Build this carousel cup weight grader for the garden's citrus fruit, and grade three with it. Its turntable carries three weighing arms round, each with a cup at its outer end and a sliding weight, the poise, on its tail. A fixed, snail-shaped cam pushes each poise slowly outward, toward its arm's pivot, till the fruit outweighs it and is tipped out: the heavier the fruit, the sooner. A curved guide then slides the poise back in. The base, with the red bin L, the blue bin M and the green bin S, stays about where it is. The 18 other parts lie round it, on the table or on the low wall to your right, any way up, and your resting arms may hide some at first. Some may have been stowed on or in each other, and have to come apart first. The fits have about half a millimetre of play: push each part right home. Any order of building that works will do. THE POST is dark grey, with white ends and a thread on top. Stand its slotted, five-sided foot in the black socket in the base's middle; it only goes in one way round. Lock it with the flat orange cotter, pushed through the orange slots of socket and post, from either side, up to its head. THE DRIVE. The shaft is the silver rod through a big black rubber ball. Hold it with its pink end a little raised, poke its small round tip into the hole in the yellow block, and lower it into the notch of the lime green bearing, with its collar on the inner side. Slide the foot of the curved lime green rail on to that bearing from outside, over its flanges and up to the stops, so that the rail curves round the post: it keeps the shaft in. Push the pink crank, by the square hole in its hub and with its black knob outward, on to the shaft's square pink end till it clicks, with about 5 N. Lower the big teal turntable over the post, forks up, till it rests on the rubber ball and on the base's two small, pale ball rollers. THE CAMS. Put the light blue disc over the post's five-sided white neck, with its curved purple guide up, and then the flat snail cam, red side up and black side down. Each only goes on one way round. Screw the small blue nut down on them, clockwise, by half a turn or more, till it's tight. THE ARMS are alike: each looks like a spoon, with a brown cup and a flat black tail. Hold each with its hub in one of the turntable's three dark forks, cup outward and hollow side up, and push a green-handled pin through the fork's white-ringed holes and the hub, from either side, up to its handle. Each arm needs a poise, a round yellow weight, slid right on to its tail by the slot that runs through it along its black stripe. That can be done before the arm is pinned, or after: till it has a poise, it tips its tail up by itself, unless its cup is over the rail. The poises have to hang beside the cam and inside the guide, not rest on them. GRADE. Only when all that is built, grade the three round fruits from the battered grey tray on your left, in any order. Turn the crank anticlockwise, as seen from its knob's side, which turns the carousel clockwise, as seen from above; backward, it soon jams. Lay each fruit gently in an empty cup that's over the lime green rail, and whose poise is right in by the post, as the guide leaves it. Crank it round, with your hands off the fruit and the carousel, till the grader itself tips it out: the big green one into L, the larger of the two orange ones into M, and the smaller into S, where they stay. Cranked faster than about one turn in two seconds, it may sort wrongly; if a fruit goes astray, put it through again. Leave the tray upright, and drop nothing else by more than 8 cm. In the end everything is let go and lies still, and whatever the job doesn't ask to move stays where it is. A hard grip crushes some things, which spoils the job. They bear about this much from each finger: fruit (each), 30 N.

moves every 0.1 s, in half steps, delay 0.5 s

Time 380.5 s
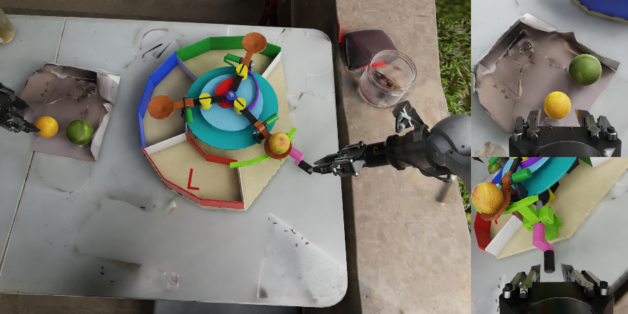C569 R542719328426567507551550570032e623622249 L383713353523597512547500412056e367606260

R492506500
R492506500
R492506498
R492508498
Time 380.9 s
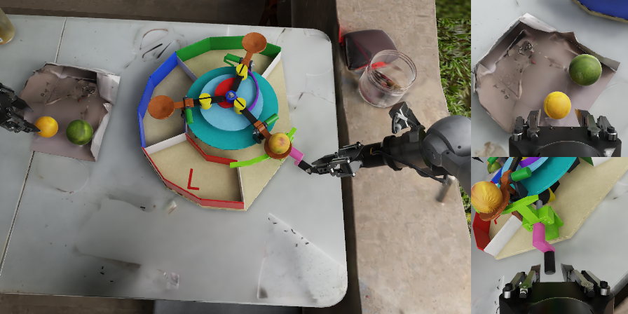C569 R541720328426566507551550570032e622622250 L383713353523597512547500412056e367606260

R490506499
R494504500
hold
hold
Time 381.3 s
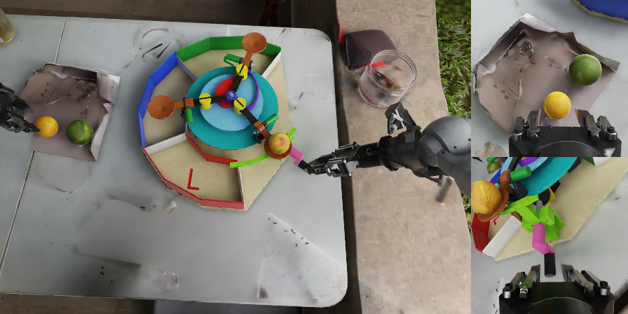C569 R540721328426567507551549570032e621621252 L383713353523597512547500412056e367606260

hold
R498500500500500500468
R498500500500500500468
R498498498500500500480
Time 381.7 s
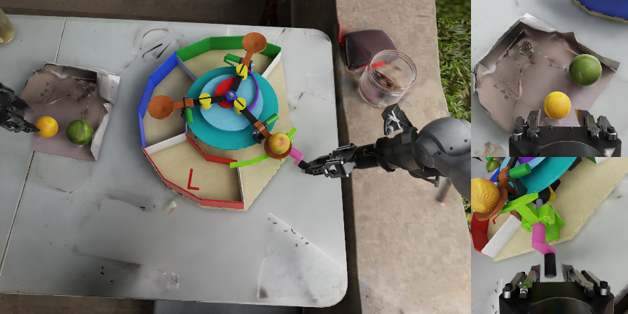C569 R539722328426567507551550570032e621621252 L383713353523597512547500412056e367606260

R498498498500500500484
R500500500500500500483
R500500502500500500483
hold
R500498500
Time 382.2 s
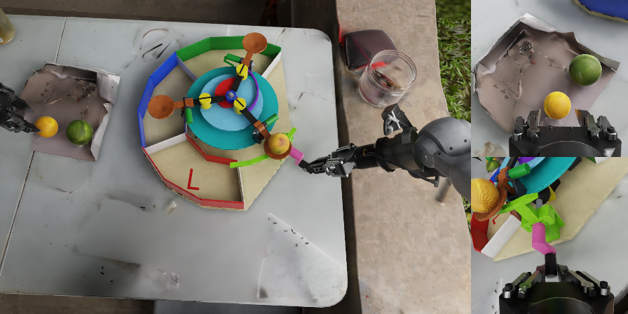C569 R539722328426567507551550570018e621621253 L383713353523597512547500412056e367606260

R500498500
hold
R507496510
R515494519
R515494521
R515488521
R515480521
R513472519
R511466517
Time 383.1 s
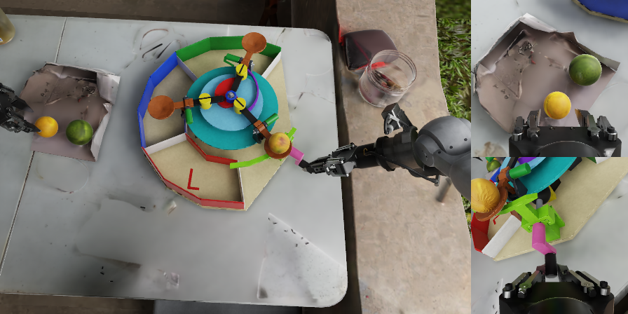C569 R539722328426567507551550570018e621621253 L383713353523597512547500412056e367606260

R506464508
R502464502
R494466494
R491468488e501476484
